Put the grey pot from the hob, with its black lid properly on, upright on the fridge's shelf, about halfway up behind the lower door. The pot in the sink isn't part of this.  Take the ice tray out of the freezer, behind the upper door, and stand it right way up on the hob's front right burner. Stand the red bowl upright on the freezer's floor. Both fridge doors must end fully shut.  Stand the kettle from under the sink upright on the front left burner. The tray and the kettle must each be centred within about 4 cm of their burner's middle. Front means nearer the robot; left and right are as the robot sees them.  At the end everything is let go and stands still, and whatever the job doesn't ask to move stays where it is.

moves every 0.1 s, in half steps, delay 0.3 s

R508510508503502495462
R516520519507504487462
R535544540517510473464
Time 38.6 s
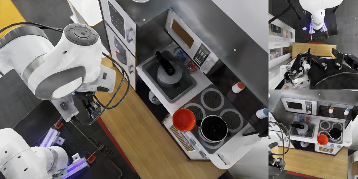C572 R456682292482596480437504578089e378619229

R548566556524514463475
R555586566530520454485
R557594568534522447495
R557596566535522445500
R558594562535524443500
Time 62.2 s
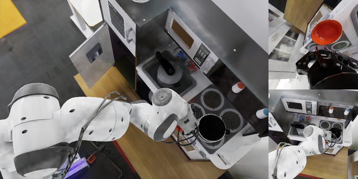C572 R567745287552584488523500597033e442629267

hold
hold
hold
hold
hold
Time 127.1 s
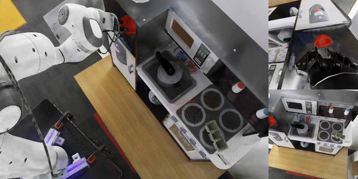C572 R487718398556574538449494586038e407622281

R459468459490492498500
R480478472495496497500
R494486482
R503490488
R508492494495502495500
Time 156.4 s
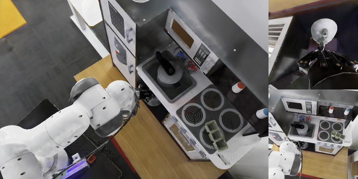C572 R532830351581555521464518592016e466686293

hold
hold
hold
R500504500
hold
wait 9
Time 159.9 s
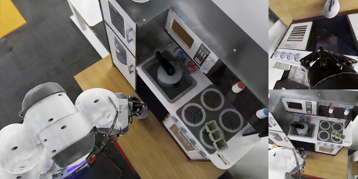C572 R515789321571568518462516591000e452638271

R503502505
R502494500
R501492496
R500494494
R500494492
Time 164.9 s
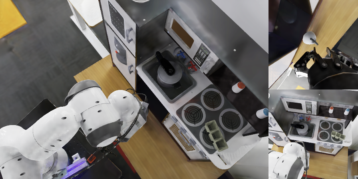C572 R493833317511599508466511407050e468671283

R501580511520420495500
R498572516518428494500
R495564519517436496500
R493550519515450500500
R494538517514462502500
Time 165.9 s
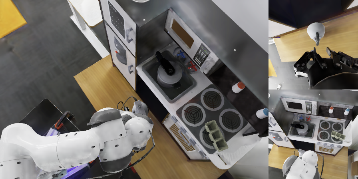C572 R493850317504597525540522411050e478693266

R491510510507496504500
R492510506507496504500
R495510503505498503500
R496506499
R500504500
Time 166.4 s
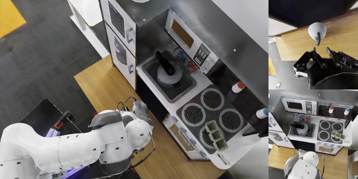C572 R493850318503596527542524413050e479695264

R499500504
R501496504
R500496502
hold
hold
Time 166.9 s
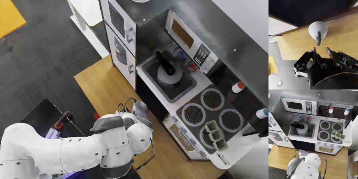C572 R492852318501595530542526413050e479698261

hold
R501498496
R501498496
R501498494
R501498494
R503496495
R503496497
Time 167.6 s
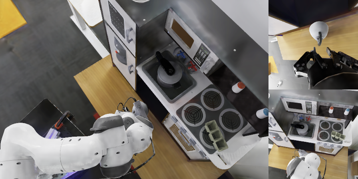C572 R492852319501595530543527414050e479698262

hold
hold
R496498501
R494500499
R496500499
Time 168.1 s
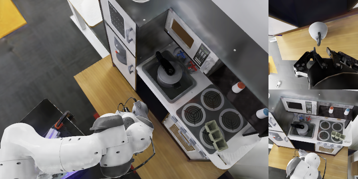C572 R493852318502596529543526414050e479697262

hold
hold
hold
hold
R503514505498498500500
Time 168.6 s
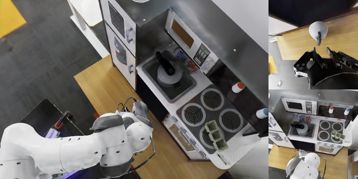C572 R492852318501596529543526413050e479697263

R504528509496496501500
R508546518496494501500
R509560529496494501500
R508566533498494501500
R503568530
R500566523
R499564518503498505500
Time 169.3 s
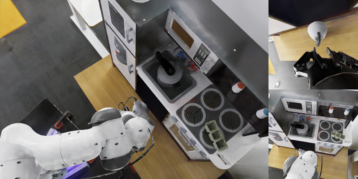C572 R493855319502597525544522413050e478699268

R499560512505498505500
R499556512505498505500
R497544512
R498534510
R496526509
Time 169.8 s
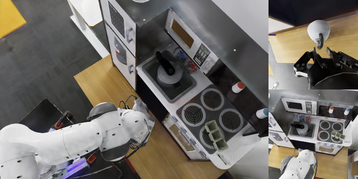C572 R494863322501597524545521413050e475707275

R496520507
R494518507
R493518504
R493516502
R493514502
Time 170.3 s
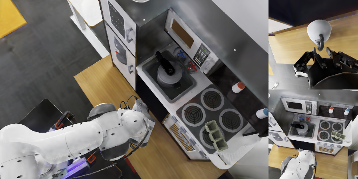C572 R494865322500597525545522414050e474712276

R498508501
hold
hold
R502494500
R500496500
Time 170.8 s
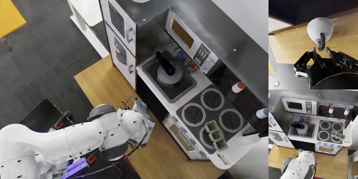C572 R493868323499597526545524414050e473715276

R499496498
R499496498
R499496498
R499496498
R499496498
R499496498
R499496498
R499496498
R500496498
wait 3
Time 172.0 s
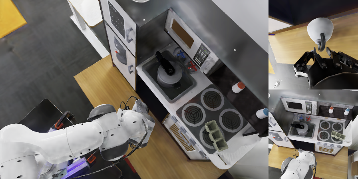C572 R493868323499597526545524414050e473715275

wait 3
R502504499
R505508497
R505508497499500498460
R504506499500500498460
R504506501500500498460
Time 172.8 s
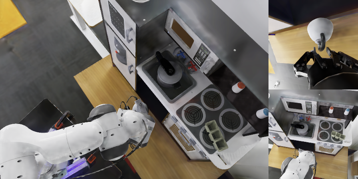C572 R493867323499597526545524414050e473715276

R504506501500500498463
R503506503500500498473
R501506502500500498483
R501506502500500498484
R501506502500500498484
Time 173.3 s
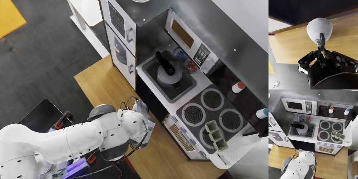C572 R494867322499597526545523414016e473715275

R501506502500500498484
R501506502
R501506502
R501506502
R501506502
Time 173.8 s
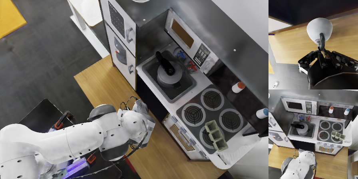C572 R494867322499597526545523414016e474715275

R499490498
R496474493
R493452488500506502490
R489430485499510504490
R493410488498524508490
R496400491497536512490
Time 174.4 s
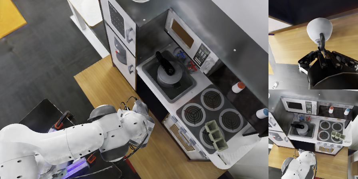C572 R493867322500597526545523414016e474713274

R497392495494552517490
R497390495493564521490
R495390495492570523490
R495390497492572523490
R497392497493574521490
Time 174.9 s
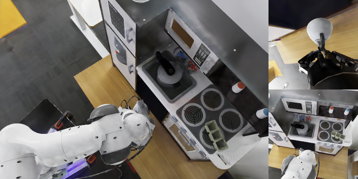C572 R493855321499597526528525407016e476701273

R499394498493574519490
R500398498494576515490
R502400499497576512490
R502404499498576510490
R505406495498578508490
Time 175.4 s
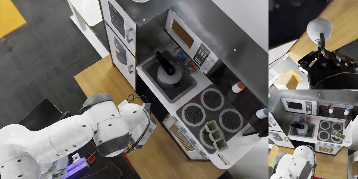C572 R494840319498597522485522404016e474685278

R511412490495578503490
R513414491494578499490
R512416493495578497490
R512414495495578495490
R514414495497578495490
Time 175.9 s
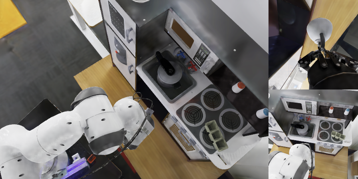C572 R495827318502598521443518420016e470671279

R516414494499580496490
R518416494501580494490
R517418496504580493490
R517422498506578493490
R519422499508578494490
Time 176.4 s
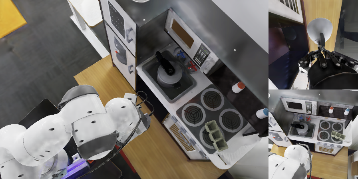C572 R496816316512598513414517452016e465657275

R519426499512578493490
R518426501515580491490
R520428501517578490490
R522430503519576490490
R522432503523574489490
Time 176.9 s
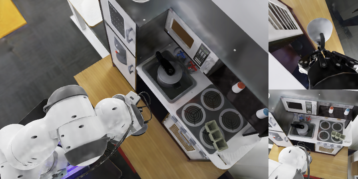C572 R498806313519598508402519495016e459647271

R519434505526574488490
R519436505530574487490
R521438505533572486490
R523438506534572482490
R523438506536570480490
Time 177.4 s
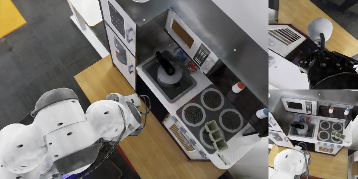C572 R499798312527596508411521540016e455640267

R523436506538568479490
R523434506539566475490
R528432503540564471490
R529430501541560467490
R531428502542556463490
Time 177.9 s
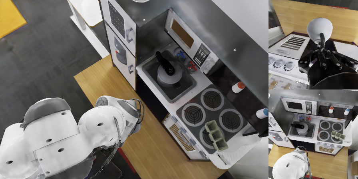C572 R500791311540591512437518575016e452635259

R531426502543552459490
R531428502541544459490
R528432503539536460490
R524442504531526467490e476482490
R521452507527520476490e486490484
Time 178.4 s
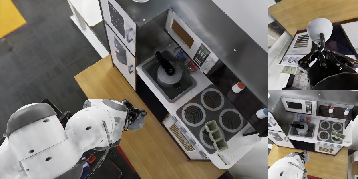C572 R505783309562577513469510594016e447631255

R518464509520514485490
R518474511517510492490
R517480515514506495490
R515482520513504497490
R515484520511504497490
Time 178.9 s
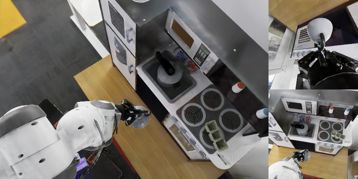C572 R506776307576564512483503598016e444628253

R513484520511504497490
R514486518511502499490
R511488515506502500490
R508492508
R503496505
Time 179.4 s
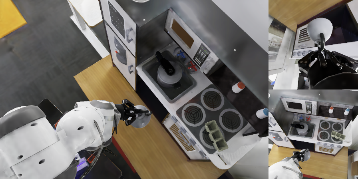C572 R507775308577562512484500599016e444628253

hold
R496502499
R496502499
hold
hold
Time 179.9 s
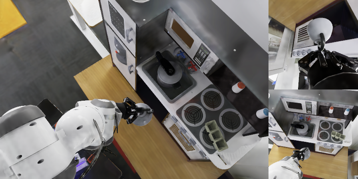C572 R509773310578561514485497599016e443628253

hold
hold
hold
hold
hold
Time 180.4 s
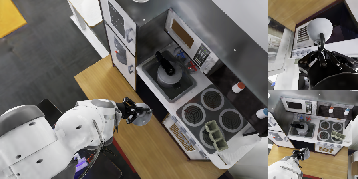C572 R508774310577562514485497599016e443628253

R500482500500502502490
R502464500500506502490
R506418500499514504490
R509376498499520506490
R519336488497520505490
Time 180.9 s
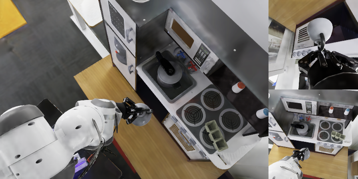C572 R508773309577563513487497599016e441627254

R531310475495520503490
R551306453494514499490
R563312438493510496490
R586334423493502496490
R602356415491496496490
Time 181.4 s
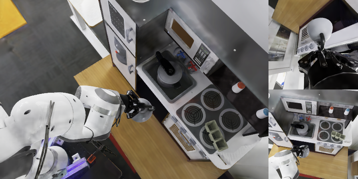C572 R511752310572569504501494600016e419618259

R626394427493490494490
R645430442493486496490
R666478474495482497490
R682516499496478499490
R686550516498478500490
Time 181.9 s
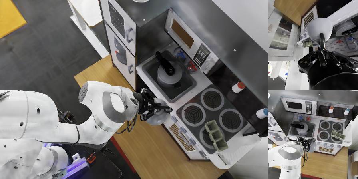C572 R528720300576565502502495600016e400616262

R687570521500480500490
R663588517500486502490
R641598513500488502490
R605596510498492501490
R579588506
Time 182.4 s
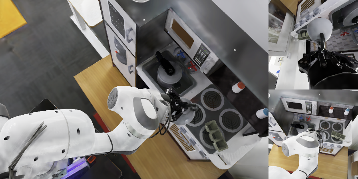C572 R555716301579561509491497600016e423619252

R554576497
R539564491
R528548487494500499490
R523536483
R519528482496504499490
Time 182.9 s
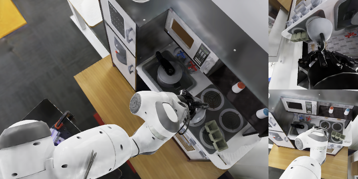C572 R568728305577562514487495599016e443628244

R517524482495504497490
R517524482494504499490
R512524485
R509518490
R505510495
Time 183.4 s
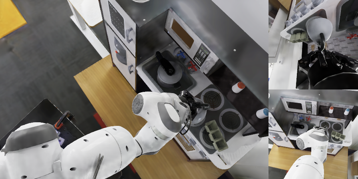C572 R570731305577562513486496599016e446630243

R502504499
hold
R496502499
R496502499
R496502499
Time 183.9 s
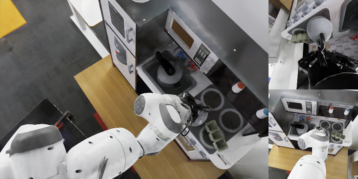C572 R572733303578562511488497599016e448632242

R496502499
R496502499
R496502499
R496502499
R496502499
R496502499500500500528
R496502499500500500529
R496502499500500500528
R498500500500500500519
R500498500500500500509
hold
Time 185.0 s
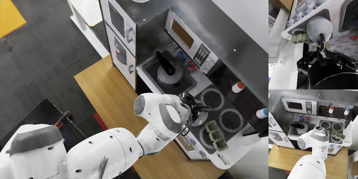C572 R572733303577562511488497599030e448632242

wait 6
R492488498
R482478497
R464460495
R444444492
R425430487
R414422480
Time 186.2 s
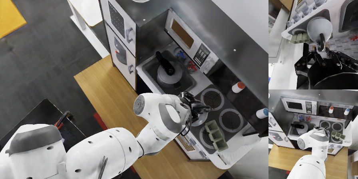C572 R571733303578562511487498599044e447631242

R413426478
R417434477
R431450480
R444464484
R462482488
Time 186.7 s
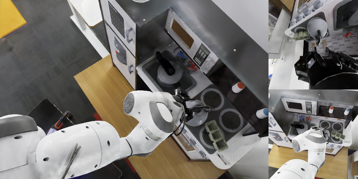C572 R562721303578562513486497599044e435623246

R473494491
R483500494
R487502495
R490502498
R490500498
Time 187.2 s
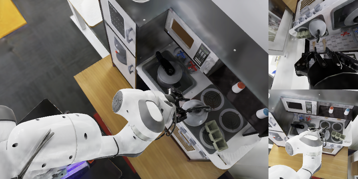C572 R555715301578561511488498599044e424619251

R492500500
R494498500
R496498501
hold
hold
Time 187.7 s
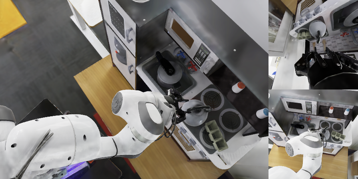C572 R554715300578562511488497599044e424618251

hold
hold
hold
hold
hold
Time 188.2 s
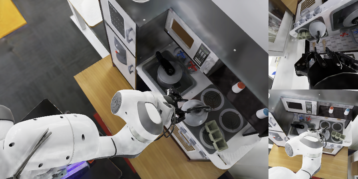C572 R554715300577562511488497599044e423618251

hold
hold
hold
hold
hold
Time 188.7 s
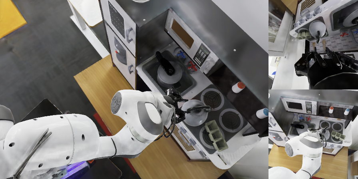C572 R554715300577562511488497599044e423618251

hold
hold
hold
hold
hold
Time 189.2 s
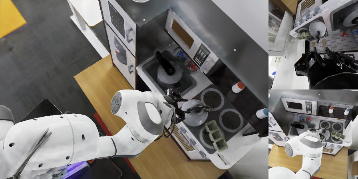C572 R554715300577562511488497599044e423618251

done
